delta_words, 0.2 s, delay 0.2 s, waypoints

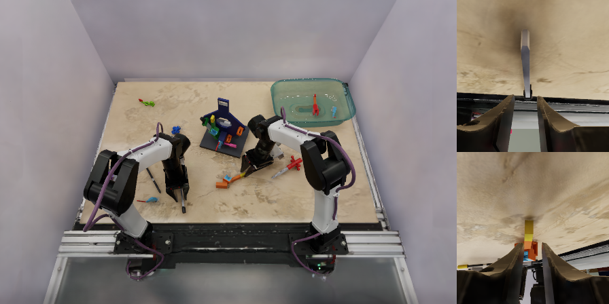R 72 916 419, -23 95 -20, 51 -6 -86, 24. L -175 916 316, 6 96 -26, 98 -1 21, 28. Camera 954, 0 87 48, 100 0 0

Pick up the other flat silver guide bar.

R near 1 tipaway 0 open 1 L right 3 down 17 near 4 tipnear 1 close 1
